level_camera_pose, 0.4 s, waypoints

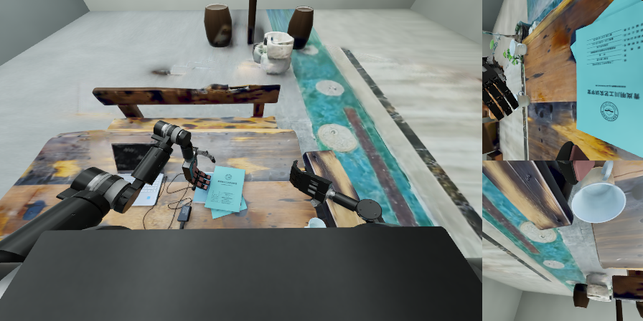R 405 826 389, -14 98 15, -15 -17 97, 106, tips -35 87 164, 37 200 219, 33 226 194, 32 245 163. L -168 787 466, 39 56 73, -9 -77 64, 117, tips -34 -92 164, 54 -218 212, 49 -244 186, 48 -262 154. Base. Camera 963, 0 84 55, 100 0 0
R601707347486598515485483597106t500500500i500500500m500500500r500500500 L458697366539556573491423564117t500500500i500500500m500500500r500500500 B500500500

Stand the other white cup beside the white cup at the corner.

R609724357486598516485482597106 Lt499500500
